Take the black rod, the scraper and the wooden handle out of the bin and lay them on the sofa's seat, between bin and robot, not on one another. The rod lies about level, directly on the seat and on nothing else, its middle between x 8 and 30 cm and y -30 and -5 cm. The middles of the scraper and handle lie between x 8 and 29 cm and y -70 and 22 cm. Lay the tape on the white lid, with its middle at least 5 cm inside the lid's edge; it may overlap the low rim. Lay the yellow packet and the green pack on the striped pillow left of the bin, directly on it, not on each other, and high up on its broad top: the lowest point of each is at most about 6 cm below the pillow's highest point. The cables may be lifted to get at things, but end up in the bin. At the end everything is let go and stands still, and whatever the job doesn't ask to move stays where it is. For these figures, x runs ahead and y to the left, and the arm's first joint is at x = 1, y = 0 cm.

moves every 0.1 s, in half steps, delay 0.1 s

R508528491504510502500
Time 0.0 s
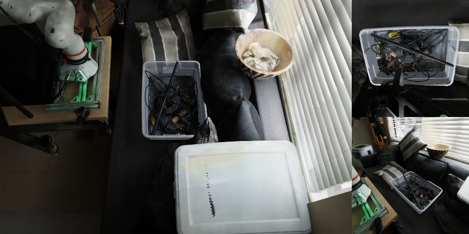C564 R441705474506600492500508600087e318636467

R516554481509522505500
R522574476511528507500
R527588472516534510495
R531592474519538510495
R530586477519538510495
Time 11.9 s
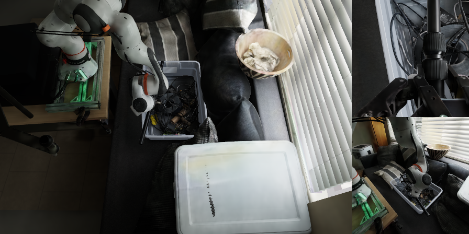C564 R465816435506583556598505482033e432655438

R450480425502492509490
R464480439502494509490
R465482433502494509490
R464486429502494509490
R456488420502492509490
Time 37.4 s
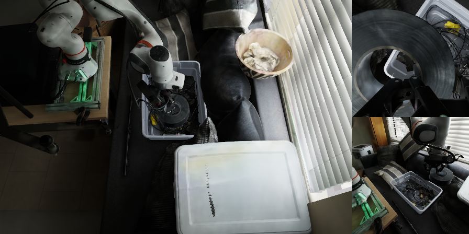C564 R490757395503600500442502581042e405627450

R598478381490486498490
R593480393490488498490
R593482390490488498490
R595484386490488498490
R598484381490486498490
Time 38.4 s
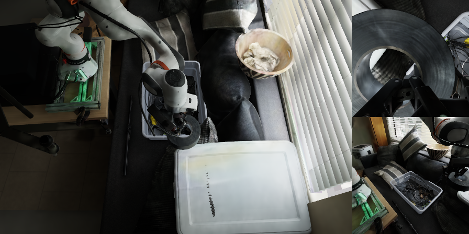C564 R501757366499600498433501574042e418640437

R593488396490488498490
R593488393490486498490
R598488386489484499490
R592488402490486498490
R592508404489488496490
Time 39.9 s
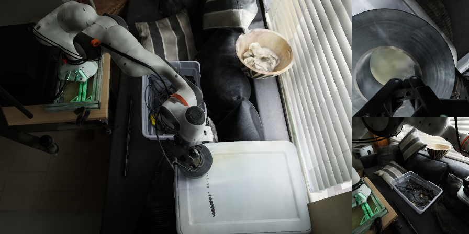C564 R512771338493600496426498567042e431673420

R558510482491494489490
R558510482491494489490
R558510482491494489490
R557508484489494491490
R558508485491494492490
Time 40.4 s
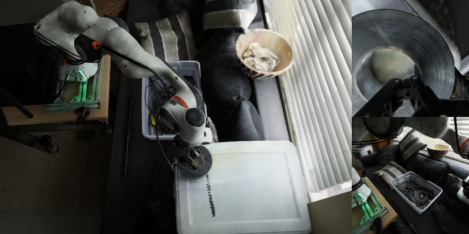C564 R512773337494600496426498567042e432675419

R557504486491494492490
R558504488491494492490
R555502488491494492490
R555502488491494492490
R553502489492496491490
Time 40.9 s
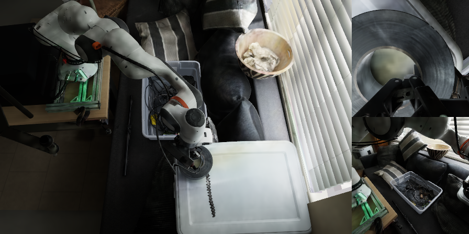C564 R513774337494600495426499567042e432676419

R549500490494496492490
R542496491494496492490
R533494493495498494490
R525494495496500495490
R516494497
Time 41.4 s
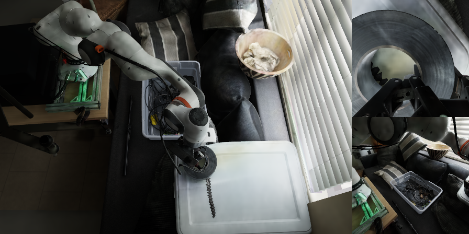C564 R517775336496600492424502565042e433680419

R509494498
R506494498
R503494497
R502494499
R502496499
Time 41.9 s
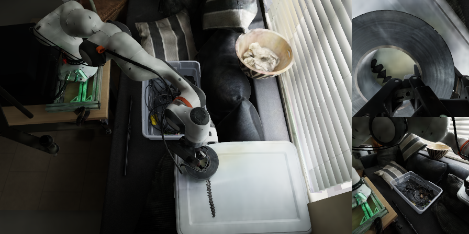C564 R519775336497600492424503565042e433681419

R502496499
R500496500
R500496500
R500496500
R498496501
R498496501
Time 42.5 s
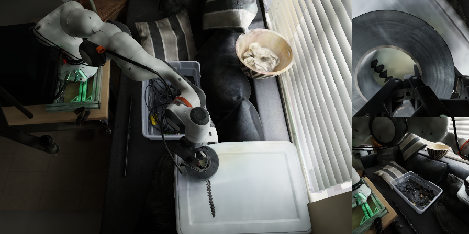C564 R519775335497600491425504565042e433681419

R498496501
R497496500500500500518
R496496501500500500518
R496496501500500500518
R493498504501500502512
R487500506
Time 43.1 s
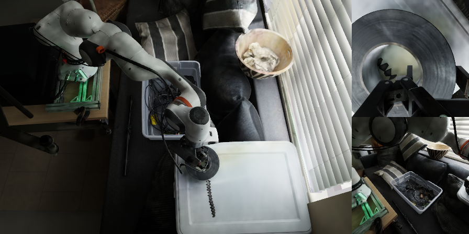C564 R521774335499600490425506566060e433681419

R485500504
R485500504
R485500504
R488500505
R491498502
R494498502
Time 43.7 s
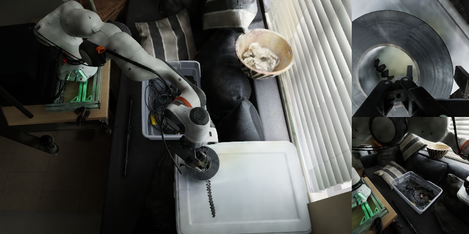C564 R520775335498600491425504566060e433681419

R496498501
hold
hold
hold
hold
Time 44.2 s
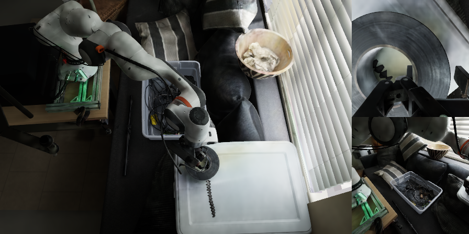C564 R519774336498600492425504566060e433680419

hold
hold
R503460503
R504420507
R498388520
R490372532
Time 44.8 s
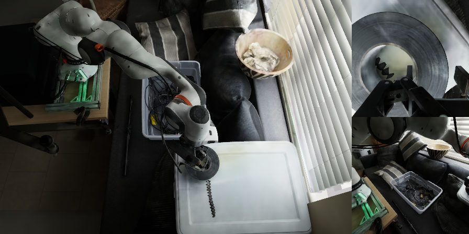C564 R519769336498600492425504566060e433677420

R471402556501512502500
R455440574501524502500
R445474580501532502500
R441498586498536501500
R440508587499536498500
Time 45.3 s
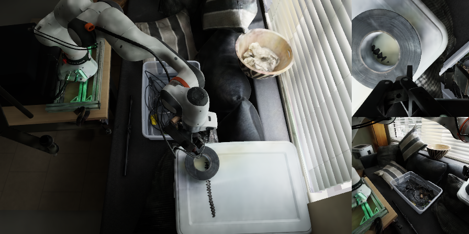C564 R516753345498600493432503573060e429660426

R440508590499538498500
R453504571497530497500
R454500573497530497500
R457500573496532495500
R453500578496536495500
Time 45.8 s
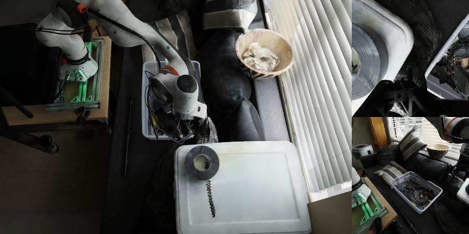C564 R506755360496600495447502585060e423646435

R465500564496528495500
R467504567496530495500
R473508570496534495500
R475512570496536495500
R482524575496538495500
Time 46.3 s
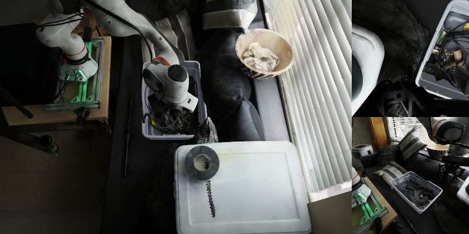C564 R498757372495600496463502593060e418638441

R489532577496542495500
R497530565496538493500
R508540559496538493500
R518548555496540493500
R523548549496538493500
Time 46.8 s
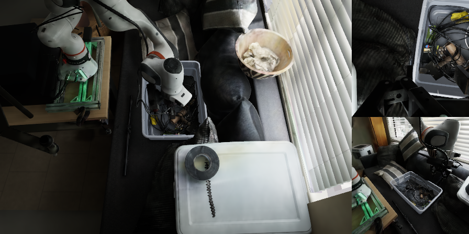C564 R494764386495600497485502599060e416635446

R537558544498538494494
R548570538498538494494
R557582530498540494495
R553568516498530494500
R557572515496528495500
